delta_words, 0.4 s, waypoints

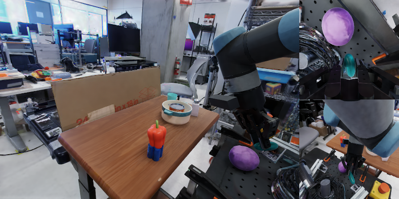R 323 228 331, 45 87 -22, -6 27 96, 21. Camera 300, 3 37 93, 100 -8 0

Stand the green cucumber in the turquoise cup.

R left 45 up 23 away 99 tipaway 24 cw 15 tipleft 2 close 21
